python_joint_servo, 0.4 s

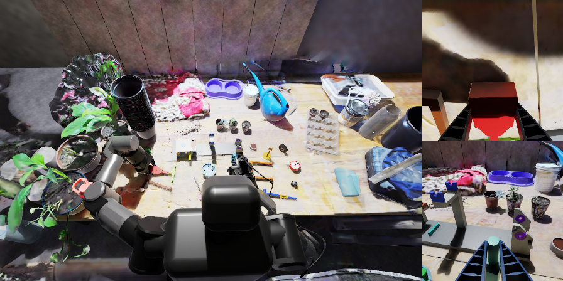R joints 1 -35 33 -135 29 45 -40, 425 -119 109, 94 22 -25, 22 -97 0, 14. L joints -49 64 -38 -69 91 87 4, 401 328 15, -8 -25 -97, 97 -24 -1, 45. Camera -89 27 1154, 51 -2 -86, -3 -100 1
right.servo_j([0.019, -0.611, 0.570, -2.350, 0.505, 0.794, -0.694])
right.gripper.move(0.014)
left.servo_j([-0.864, 1.110, -0.665, -1.208, 1.585, 1.516, 0.073])
left.gripper.move(0.045)

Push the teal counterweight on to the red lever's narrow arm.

right.gripper.move(0.000)
left.servo_j([-0.895, 1.155, -0.643, -1.250, 1.616, 1.572, 0.038])
left.gripper.move(0.000)
